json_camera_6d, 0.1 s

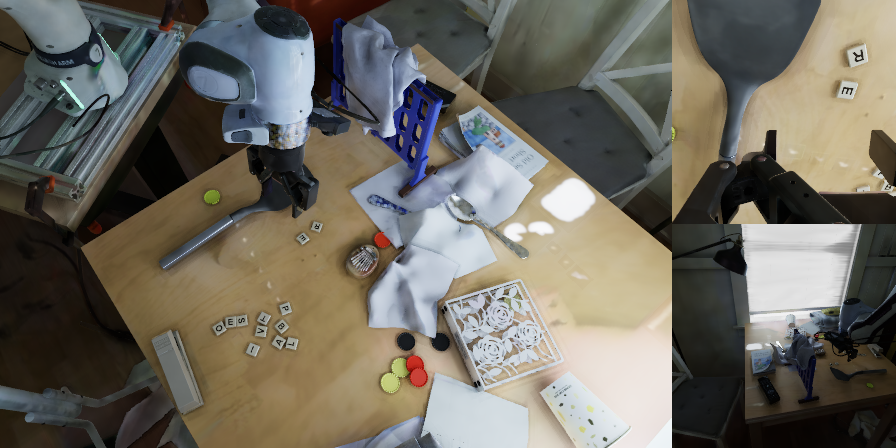R -98 -39 833, -9 61 78, 78 54 -33, 71. Camera 820, 0 -45 -89
{"arm": {"position": [-0.098, -0.039, 0.833], "rotation": [0.620, -0.579, 0.529, 0.779, 0.536, -0.326], "gripper": 0.071}}

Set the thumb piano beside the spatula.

{"arm": {"position": [-0.015, 0.003, 0.821], "rotation": [0.627, -0.661, 0.413, 0.778, 0.560, -0.284], "gripper": 0.070}}
